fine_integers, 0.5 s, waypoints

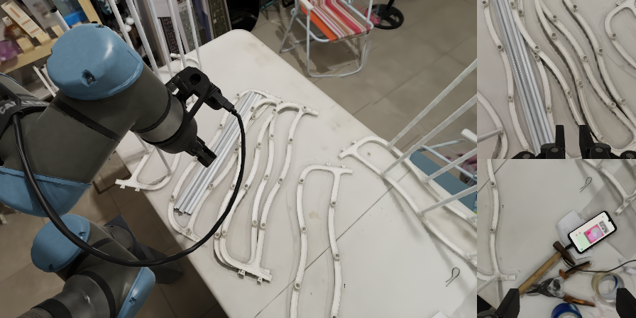R 437 -397 393, 17 6 -98, 64 -76 7, 87. L 334 249 305, 31 2 -95, 12 -99 2, 17. Camera 235 -2 774, 28 36 -89, 78 -63 -1
43704,-39667,39272,29297,10796,2901,8734,33370,24896,30478,30955,1928,4876,1744

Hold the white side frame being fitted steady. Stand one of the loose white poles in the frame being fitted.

46357,-25331,27172,25108,18870,-957,8734,26417,25995,15316,30964,4187,980,1750
